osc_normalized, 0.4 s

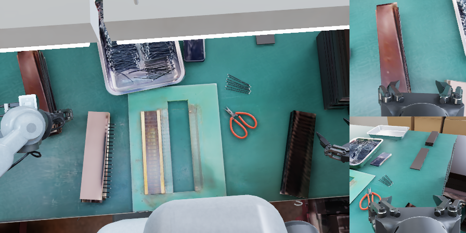R 293 -448 200, 75 31 -59, 37 -93 -1, 89. L 402 339 125, 35 2 -94, 5 -100 0, 79. Camera 115 3 1313, 21 -2 -98, -7 -100 0

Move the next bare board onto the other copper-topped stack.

[0.000, 0.000, 0.000, 0.000, 0.000, 0.000, -1.00, -0.491, -0.383, -0.073, 0.002, 0.011, -0.166, -0.78]
